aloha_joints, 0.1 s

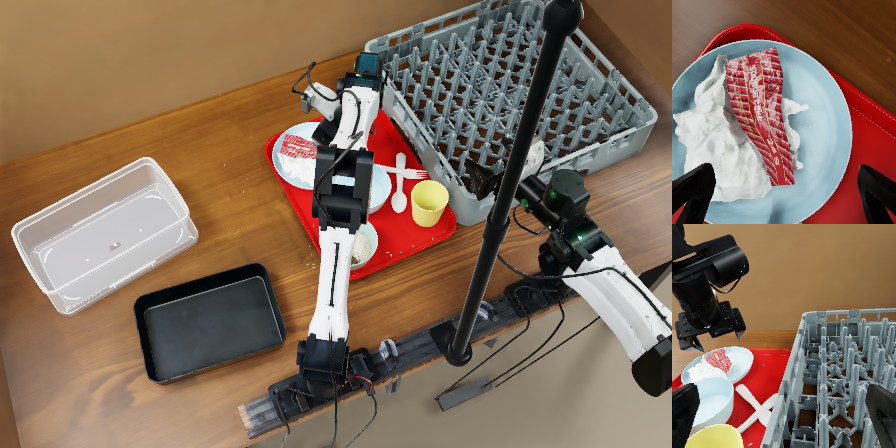R joints 6 0 0 0 -6 6, 239 -203 201, 97 23 -1, 23 -97 -11, 95. L joints -31 137 123 -60 -27 -65, 487 29 104, 45 25 -86, 59 -80 8, 85. Camera -374 388 1282, 47 -20 -86, -41 -91 0
[-0.549, 2.400, 2.142, -1.042, -0.473, -1.137, 0.88, 0.107, 0.005, 0.008, -0.002, -0.105, 0.102, 1.00]

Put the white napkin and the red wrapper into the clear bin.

[-0.541, 2.429, 2.219, -1.061, -0.467, -1.191, 0.88, 0.107, 0.005, 0.008, -0.002, -0.105, 0.102, 1.00]
